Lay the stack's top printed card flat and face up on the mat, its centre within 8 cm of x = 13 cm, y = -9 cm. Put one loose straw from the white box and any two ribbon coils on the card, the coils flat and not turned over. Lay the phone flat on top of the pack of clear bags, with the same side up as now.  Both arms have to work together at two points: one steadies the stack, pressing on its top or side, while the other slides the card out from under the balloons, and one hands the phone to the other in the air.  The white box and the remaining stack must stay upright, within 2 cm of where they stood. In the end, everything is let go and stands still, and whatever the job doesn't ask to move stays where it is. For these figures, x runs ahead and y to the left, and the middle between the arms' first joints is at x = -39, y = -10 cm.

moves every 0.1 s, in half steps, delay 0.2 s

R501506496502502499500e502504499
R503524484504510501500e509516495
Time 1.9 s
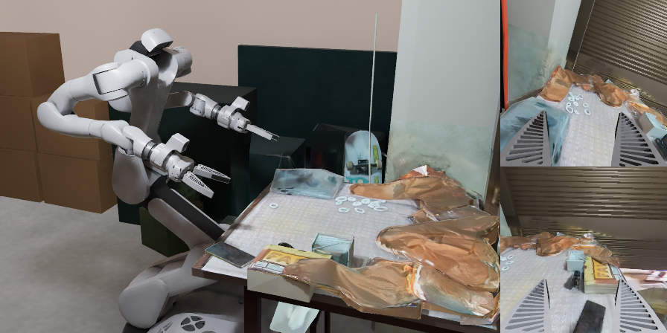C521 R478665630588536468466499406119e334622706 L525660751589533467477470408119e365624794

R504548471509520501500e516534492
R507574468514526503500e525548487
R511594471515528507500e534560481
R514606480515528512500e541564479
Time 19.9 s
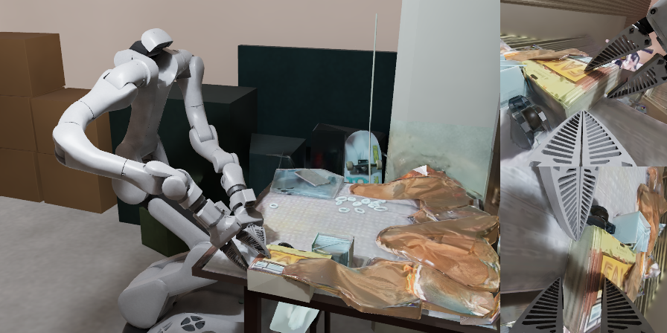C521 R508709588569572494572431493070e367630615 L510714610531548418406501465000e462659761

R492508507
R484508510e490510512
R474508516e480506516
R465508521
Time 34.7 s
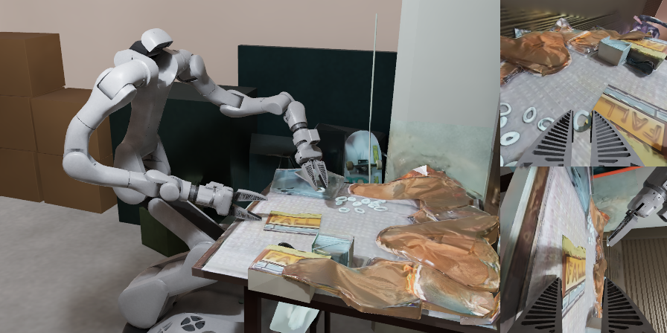C521 R513707684597525504526404494074e351652673 L567694703527567431407501464031e483630818

R499498492
R501500491
R500500494
R501500496
hold
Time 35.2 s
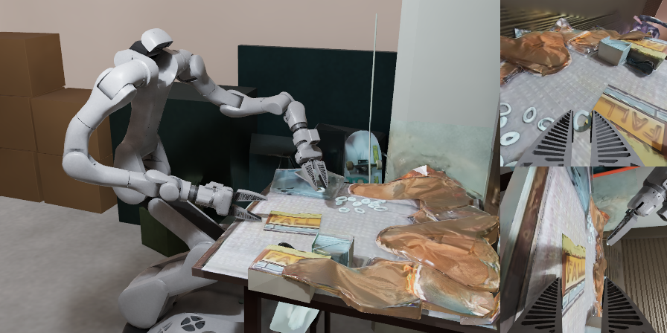C521 R513707683597525503526403494074e351652673 L567694703527567431407501464031e483630818

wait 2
R501476491507504502500
R502450482516510503500
R509424465527516503500
R516414450536522504500
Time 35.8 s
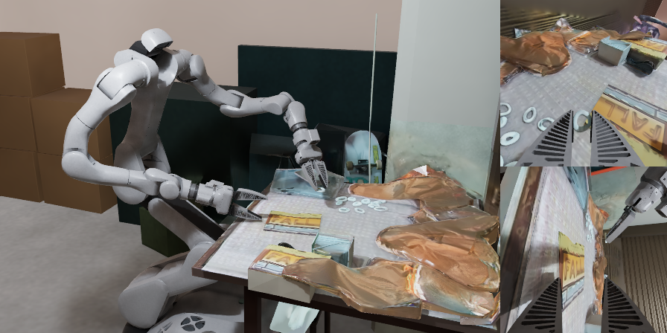C521 R513704681596526502526404491074e350652674 L567694703527567431407501464031e483630818

R530432430542524504495 L488510485500498500500
R542458415544526503495 L477520472500496500500
R553474406542526504492 L458538454500492500500
R558478402542526504492 L452546443500488500500
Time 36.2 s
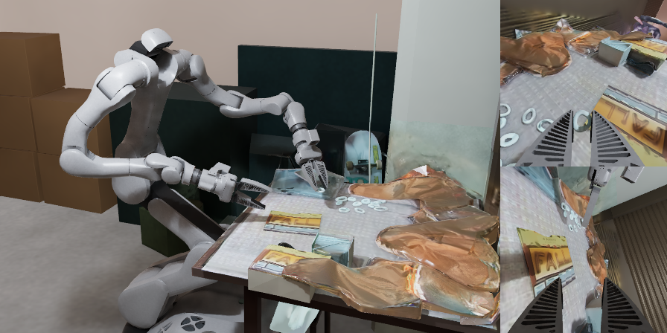C521 R517691669595531494527411462070e351652678 L567695701528567431407501464031e482632817

R561480399541526502492 L441552436501488502500
R564480400541526502492 L443552437501488502500
R564484400541526502492 L455546452499492503500
R563482399541526502492e619532493 L470538468499494503500
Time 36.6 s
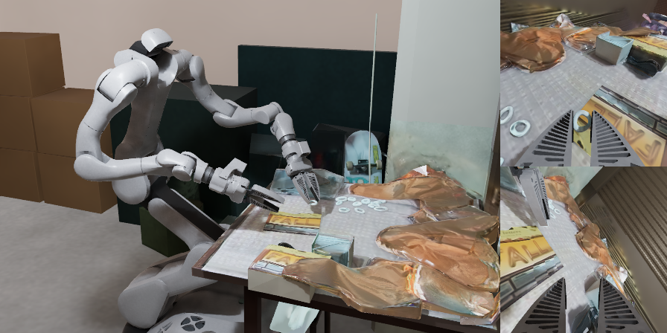C521 R528689646591539487519431430055e369660682 L557705689534567434411502455031e477642810

R562484401542526504492e628524484 L489536487
R565484402542526504492 L494536494
R569488420539530501492 L501528502
R571494432536532500494 L501522502
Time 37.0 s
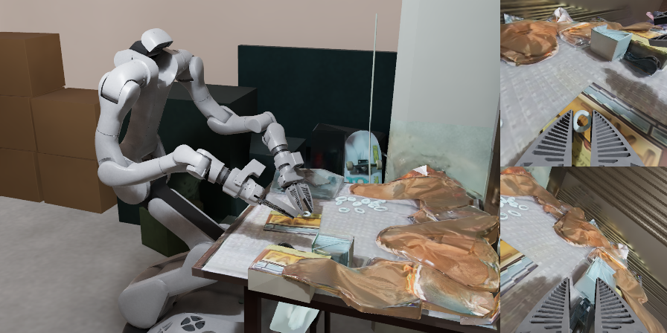C521 R537689628587546483508452413043e389664681 L553711684535567435412500453031e474647806

R569504456533536499500 L501514504
R570510470532540499500 L501510502
R557510488523532500500e585470525 L501506502502500499515
R544504493516524498500e559476511 L501502502502500499515
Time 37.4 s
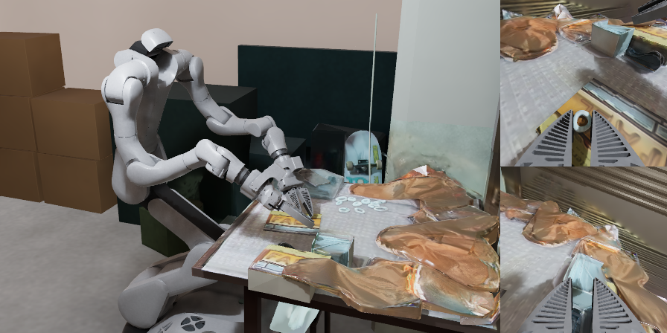C521 R550690616581552475486475404036e413662683 L553715684535567435412500453031e473648806

R525502499508510499500 L503500503500500500510
R512498504 L501500504
L501500504
hold
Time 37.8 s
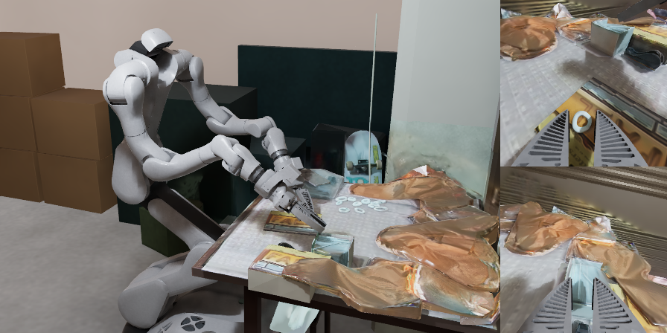C521 R557692614578555469473485405036e425658686 L552715684535567435412500453045e473648806

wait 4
R509504501500500500495 L503474501
R518506498500500500495 L506446504
R529504492499500498492 L545454524500496500500
R538502488499500498492e521496475 L583476547500492500500
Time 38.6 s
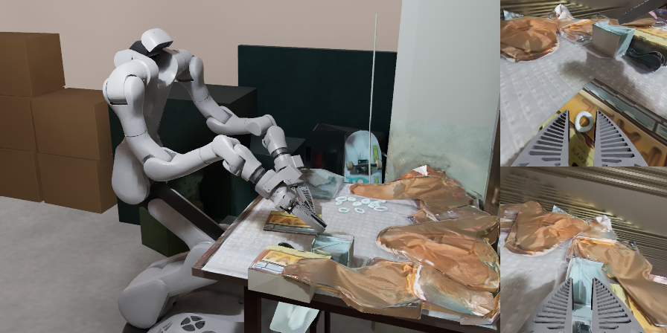C521 R557693614577556469473485405032e426658686 L553712685535567435412501453045e474647806

R539506490499500498492e520498472 L605494560500490500507
R533510486496500499492 L608500559499490498507
R521514494497500499492 L609502561499488498507
R509516497497500499495 L612500562500488500500
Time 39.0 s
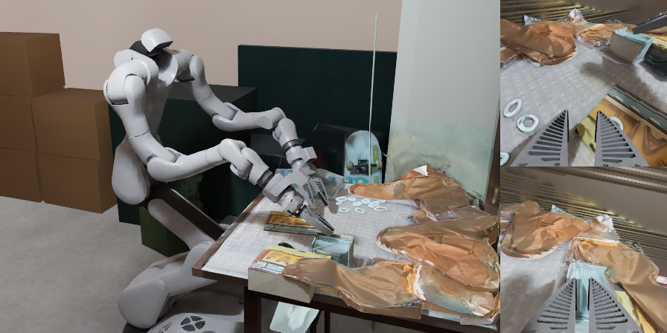C521 R565696613577556469473486405016e429657682 L572708696539567437415501448051e480642807

R503516497e490508484 L590500550500492500500
R502514499e487510481 L571496538499494498500
R499512496 L537498519
R497510499 L513498506
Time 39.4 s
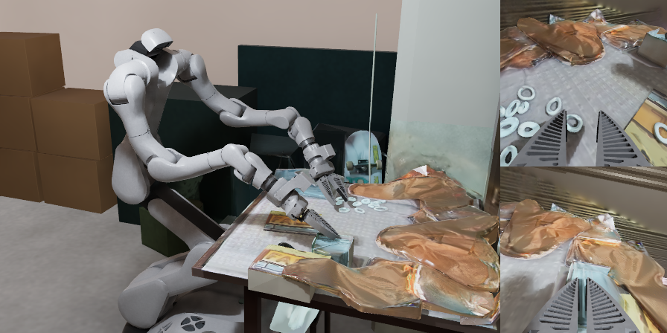C521 R566698612578555469472486405011e430657681 L588709706543567440418500443054e485638807

hold
hold
hold
hold
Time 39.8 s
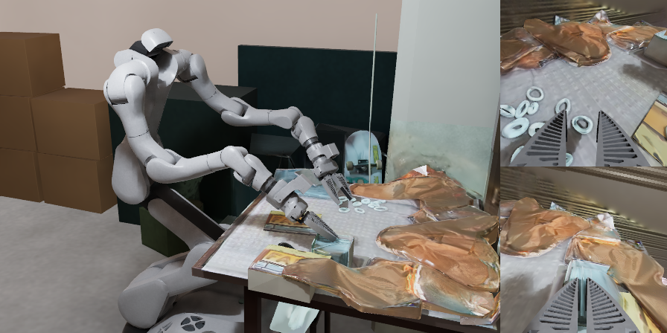C521 R566700612577555469472485405011e429658680 L591709707544567440419501442054e486637807

hold
R501502502500500500495
R501502502500500500495
R499500498500500500495
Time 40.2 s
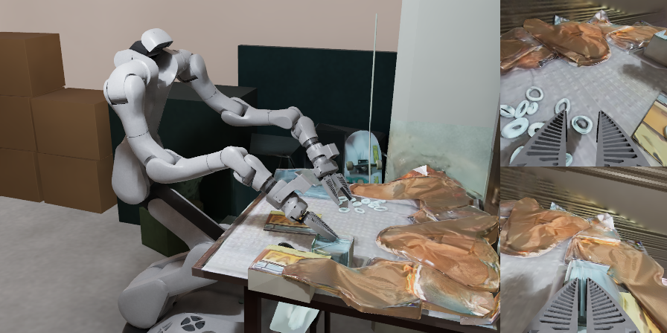C521 R566700612578555469473485405006e429658680 L591709707544567440419501442054e486637807

hold
hold
hold
hold
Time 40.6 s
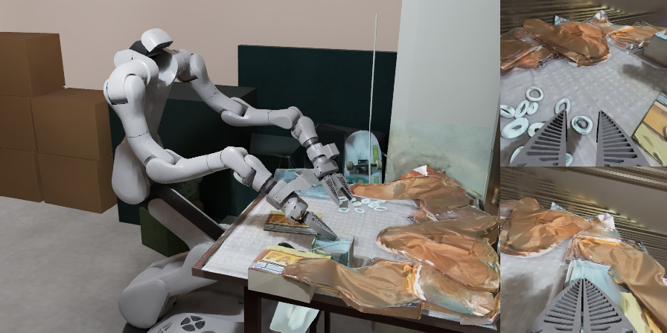C521 R566700612578555469473485405000e429658680 L591709707544567440419501442054e486637806

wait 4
L503512497
L505522496
L502528495
L502530495
L501524496
L499514496
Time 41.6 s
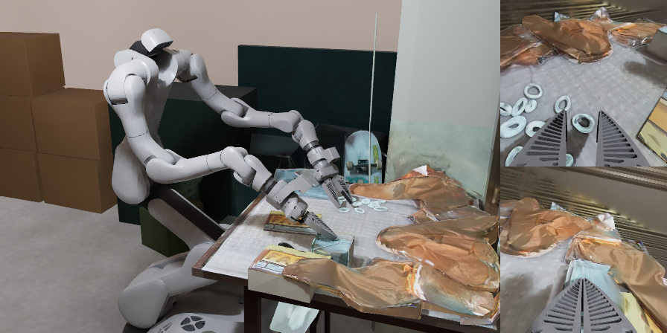C521 R566700612578555469473485405000e429658680 L592714707544567440419501442054e487638805

L499506496
L499506498
L499504498500500500495
L499502498500500500495
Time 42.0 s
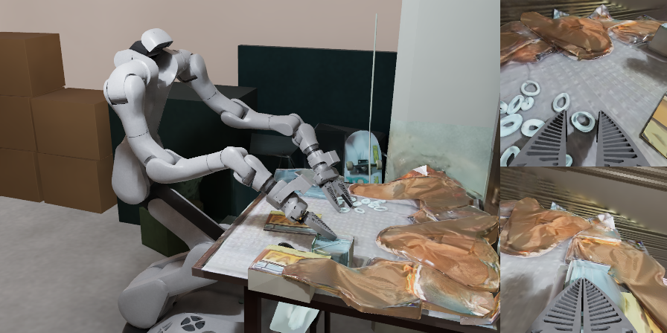C521 R566700612578555469473485405000e429658680 L592716707544567440419501442054e487638804

L499500498500500500492
L499500498500500500492
L499500498500500500492
L499500498500500500492
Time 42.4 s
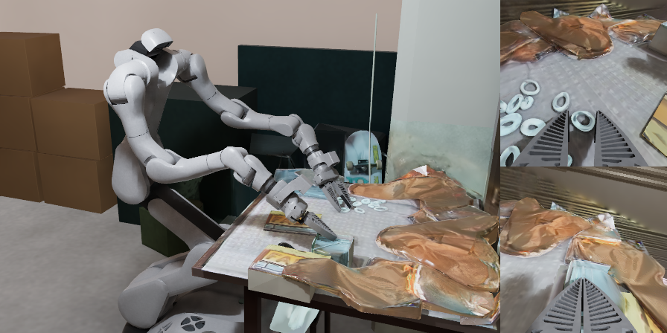C521 R566700612578555469473485405000e429658680 L592717707544567440419501442044e487638804

L500500500500500500492
L500500500500500500492
L500500500500500500495
L500500500500500500506
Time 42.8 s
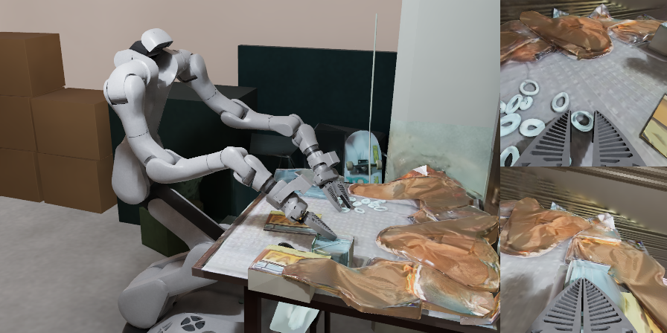C521 R566700612578555469473485405000e429658680 L592717706544567440419501442038e487638804

hold
hold
hold
hold
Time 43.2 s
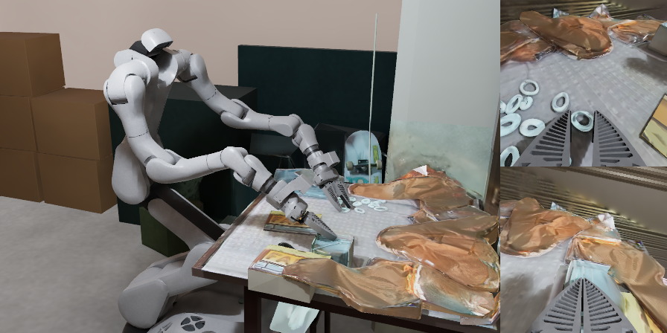C521 R566700612578555469473485405000e429658680 L592717706544567440419501442038e486639804

R500490500 L483480495
R500480500 L467460491
R503462501 L429460481501502502500
R503450503 L401470472501504502500
R505454502 L382488466499508503500
R505466502e505500483 L378504468499510503500
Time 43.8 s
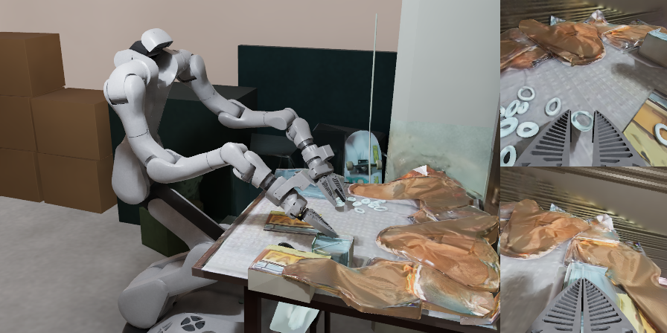C521 R565696612577555469472485405000e429657679 L583708703544567440418502442038e482640807

R504482505e502502487 L376510468501510504500
R503490501 L378508468501510504500
R504496505 L379506465499508503500
R505496507 L379508465499508503500
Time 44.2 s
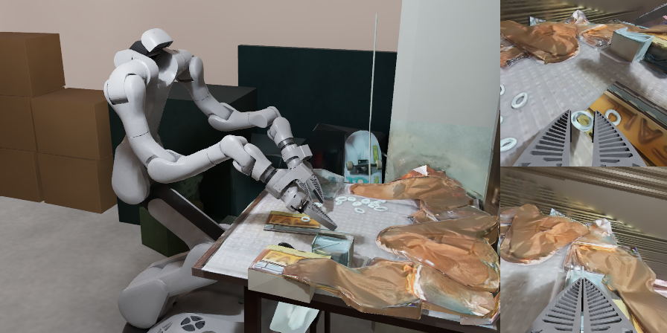C521 R565691611577555469472485405000e430657677 L561707697540567438415502448038e472645812

R505496507 L396516471499508503500
R505496507 L422520479501506502500
R503498503 L449526489
R501498504 L465530491
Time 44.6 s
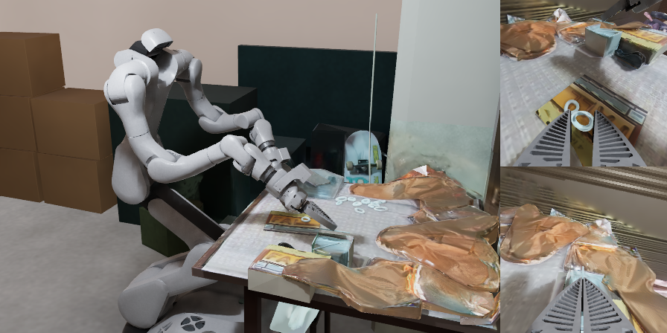C521 R565690612577555469472485405000e430657677 L540709690536567435412501452038e463649813

L479528495
L486524497
L494516500
L498510501
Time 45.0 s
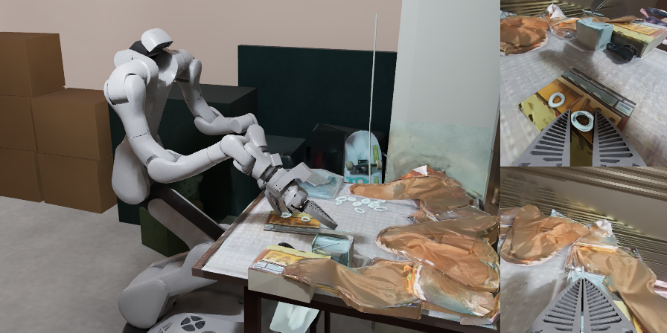C521 R566690612578555469473485405000e430657677 L534714688536567435412501453038e460651813

L500504500500500500515
L498502501500500500515
L498502501500500500510
hold
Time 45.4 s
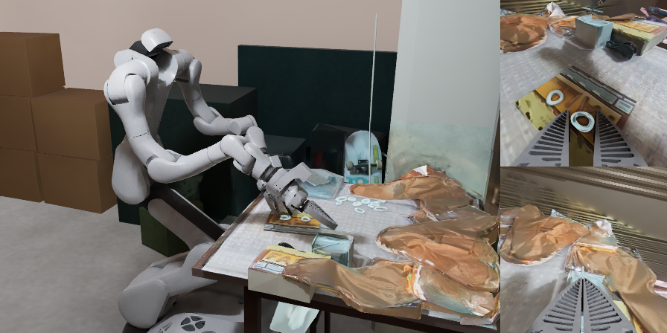C521 R566690612578555469473485405000e430657677 L533715688536567435412501453047e459651813

hold
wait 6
R489500523503494501500 L501474504
R479500548506486500500 L503450508
R462504577510478498500 L509436537498504501500
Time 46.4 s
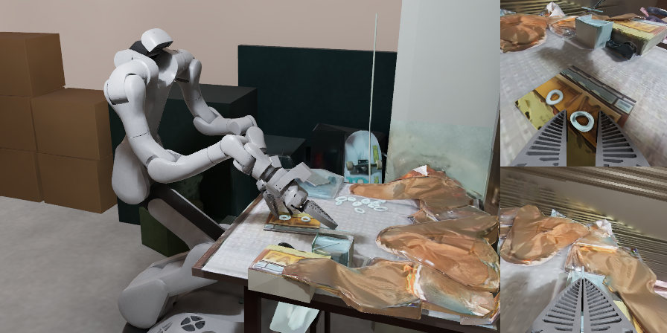C521 R566690613578555470473485405000e429658677 L533715688536567435412501453052e459650814

R450506597511472500500 L517432566496508501500
R446508603511470500500 L520452591498510501500
R445510601511472500500 L518464598500512500500
R446520603511476500500 L516472603500512500500
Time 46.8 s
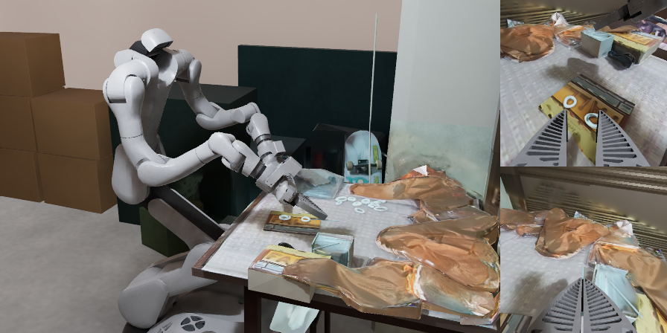C521 R558689633583555490492493401000e418662676 L538700701534566433410501456052e459643823

R446528603509478501500 L518474602498512501500
R449542599506484500500 L510484581498510501500
R453550593504490499500 L505492562501508502500
R455562593 L498496530
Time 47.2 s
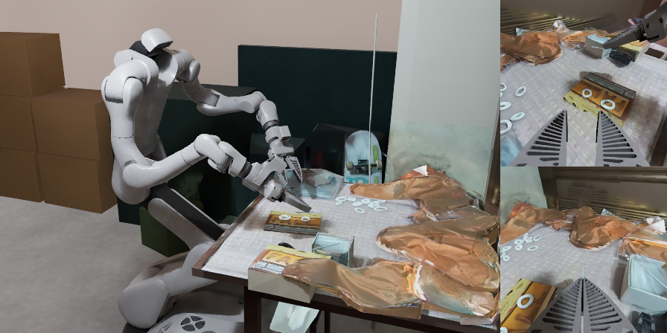C521 R548693651583556505506499400000e406664677 L543694718530564430407502462052e456631834

R456566590 L498500507
R463564569 L495500498
R470562547 L497498497
R485550523 L497498499
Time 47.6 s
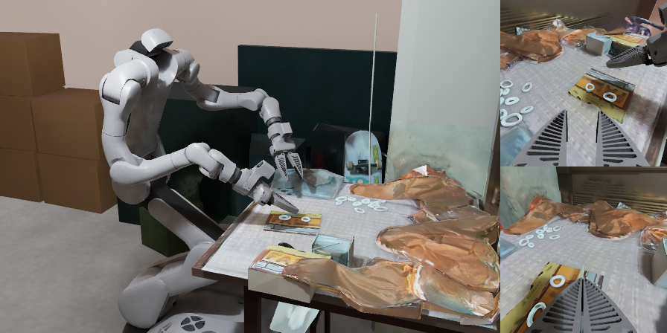C521 R540704669583555508509501400000e392663687 L544693724528565429406502465052e455627837

R493544509
R500530500
R501524497
R501512496
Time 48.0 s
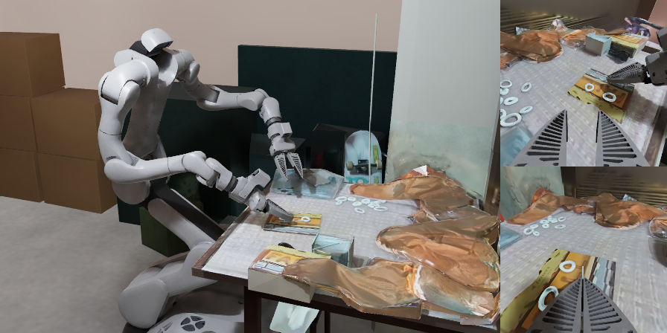C521 R537714674583555508510501400000e387662691 L543693724527565429406501465052e455627837

R501504496
R502500493
R502500493
R502500493
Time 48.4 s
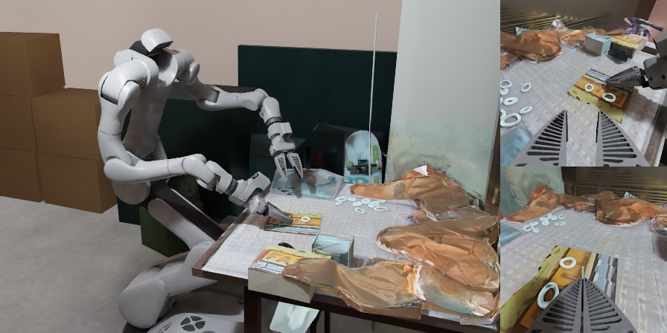C521 R537716675583556508510501400000e387662691 L543693724527565429406501465052e455627837

R502500495
hold
hold
hold
hold
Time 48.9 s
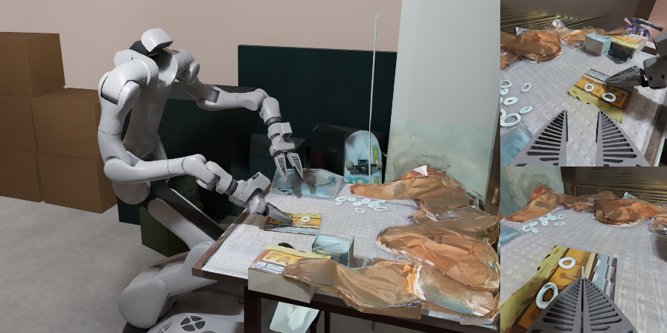C521 R537716674583555508509501400000e387662691 L543693724527565429406501465052e455627837

R499500498500500500518
R499500498500500500518
R500498500500500500513
hold
hold
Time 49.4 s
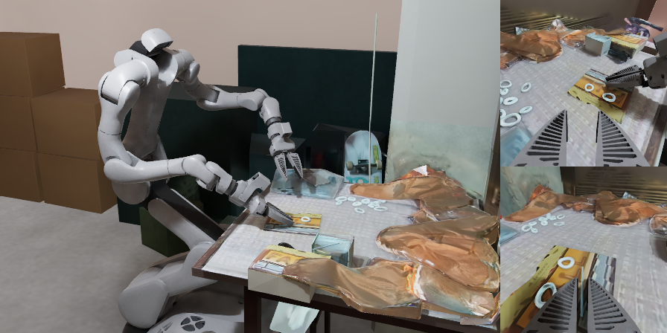C521 R537716674583555508509501400016e387662691 L543693724527565429406501465052e455627837

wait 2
R500488500
R500476500
R494458494500500500506
R488444485499500498506
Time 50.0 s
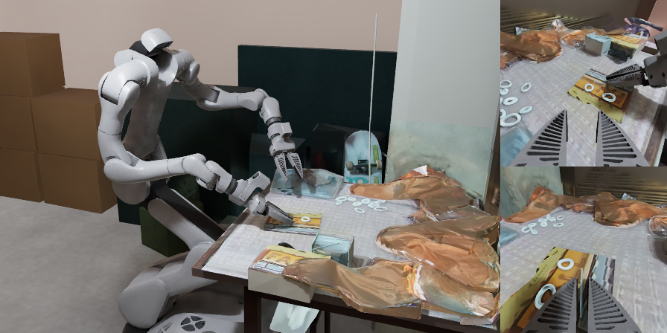C521 R537714674583555508509501400017e386662691 L543693724527565429406501465052e455627837

R477436466500500494515
R466438448499500492512
R469452456500500494512
R475466471501500496507
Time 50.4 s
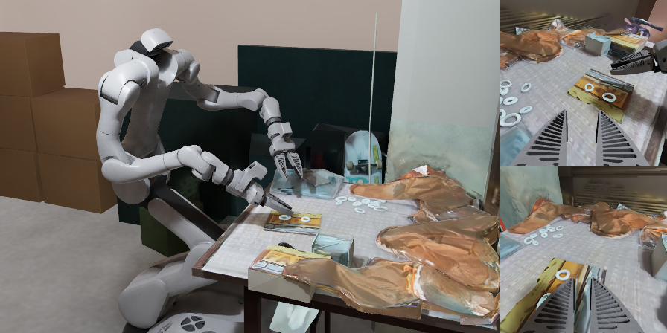C521 R535702668585552508509501400030e385662690 L543693724527565429406501465052e455627837

R484486486
R492498496
R496502501
R496504501
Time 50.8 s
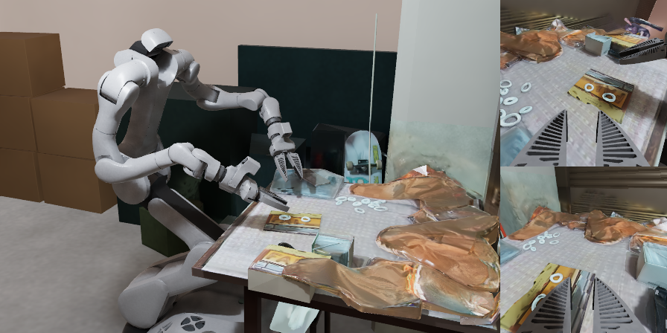C521 R531695663587549508508500400039e381662688 L543693724527565429406501465052e455627837

R496504501
R498504501
hold
hold
hold
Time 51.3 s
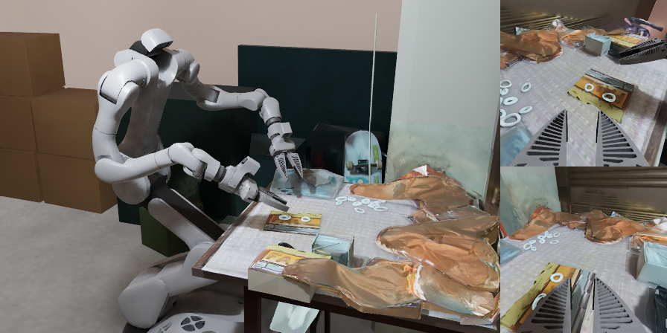C521 R531695663587549508508500400039e381662688 L543693724527565429406501465052e455627837

hold
hold
hold
hold
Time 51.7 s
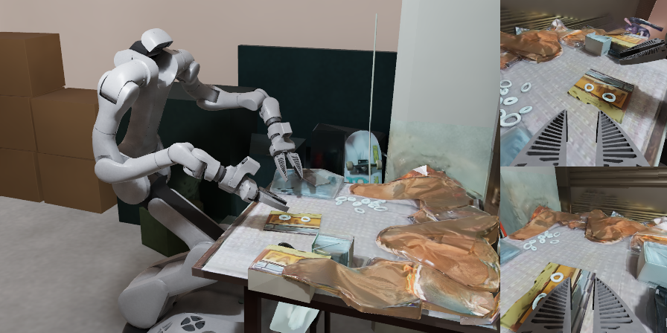C521 R531696663587549508509501400039e381662688 L543693724527565429406501465052e455627837

hold
hold
hold
hold
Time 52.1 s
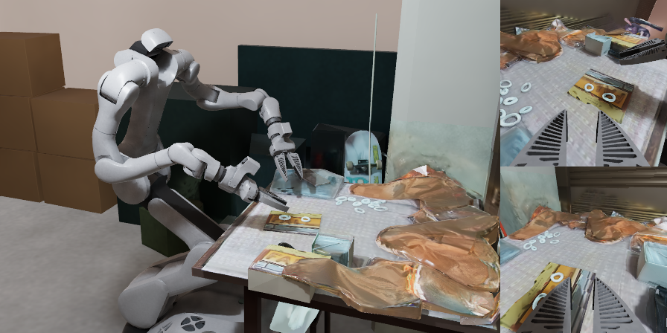C521 R531696663587549508509501400039e381662688 L543693724527565429406501465052e455627837

hold
hold
hold
hold
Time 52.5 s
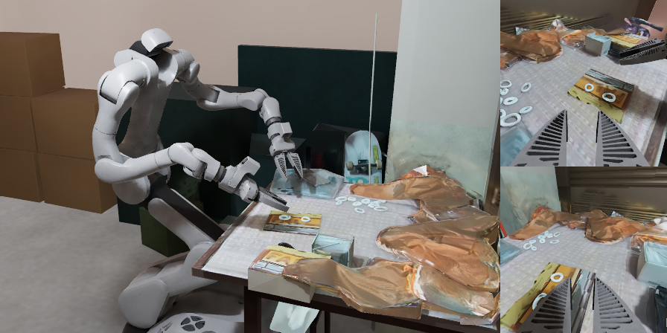C521 R531696663587549508509501400039e381662688 L543693724527565429406501465052e455627837

done
